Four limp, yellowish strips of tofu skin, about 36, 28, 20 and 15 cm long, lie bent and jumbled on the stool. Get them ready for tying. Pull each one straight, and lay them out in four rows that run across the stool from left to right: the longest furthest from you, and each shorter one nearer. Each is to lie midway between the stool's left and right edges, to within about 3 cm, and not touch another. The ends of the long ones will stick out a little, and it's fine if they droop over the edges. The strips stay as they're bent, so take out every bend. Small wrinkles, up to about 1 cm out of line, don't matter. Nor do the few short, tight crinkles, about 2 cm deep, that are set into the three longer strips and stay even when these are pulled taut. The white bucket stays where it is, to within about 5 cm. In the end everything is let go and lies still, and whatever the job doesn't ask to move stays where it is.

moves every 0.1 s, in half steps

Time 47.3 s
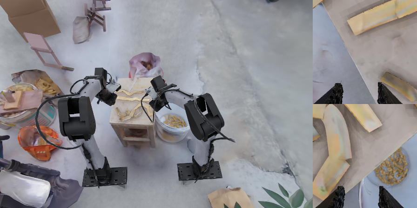C559 R498713372476593527572499569036 L434710377505598520589505455036

R446432491529534519500 L543460488521444489500
R447434492528534517500 L542462490521444489500
R449436491526536519500 L543464488521444489500
R450440492528536520500 L541468488521442489500
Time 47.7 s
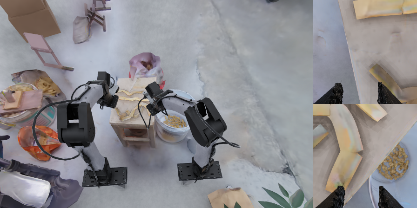C559 R496713367482592534582495558036 L436710372499598522598505482036

R453444492528536520500 L541470491522442491500
R453448495528536520500 L538474494522442491500
R453448498528536520500 L537478496522444491500
R452452502528534520500 L533482500524446492500
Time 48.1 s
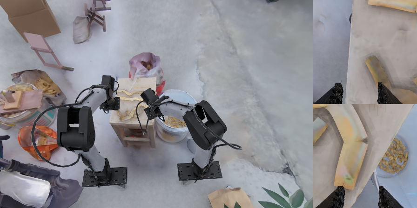C559 R495714362490591539589491544036 L438711368492597523599506510036

R455454505526532522500 L531484504524450492500
R456454509526526522500 L531482507522458493500
R456458509525524520500 L530480512522462493500
R456462509523522519500 L530482512522464493500
